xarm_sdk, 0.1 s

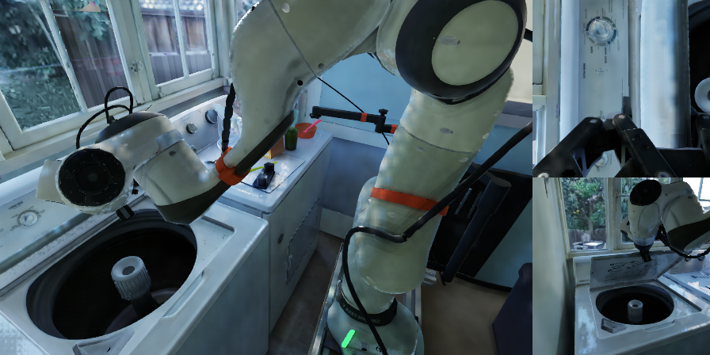R 578 128 268, 69 -43 -58, -62 5 -78, 45. Camera 43 437 647, 35 -76 -55, -91 -42 0
arm.set_servo_cartesian([577.8, 128.5, 267.9, -126.6, -13.6, -112.1])
arm.set_gripper_position(434)

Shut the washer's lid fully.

arm.set_servo_cartesian([546.6, 127.4, 250.4, -121.4, -12.1, -112.2])
arm.set_gripper_position(435)
